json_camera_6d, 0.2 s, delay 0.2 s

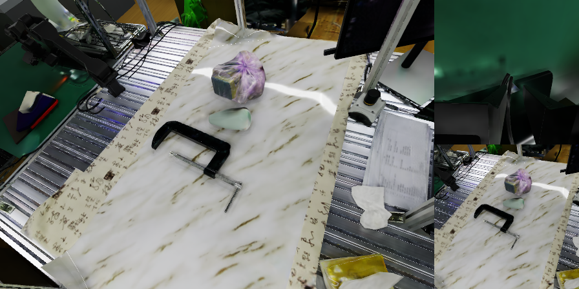R -946 -471 1314, -11 21 97, -86 -52 2, 18. Camera 686, -18 -52 -83
{"arm": {"position": [-0.946, -0.471, 1.314], "rotation": [-0.507, 0.829, -0.237, -0.855, -0.518, 0.017], "gripper": 0.018}}

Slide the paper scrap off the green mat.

{"arm": {"position": [-0.941, -0.474, 1.317], "rotation": [-0.469, 0.832, -0.296, -0.874, -0.485, 0.021], "gripper": 0.020}}
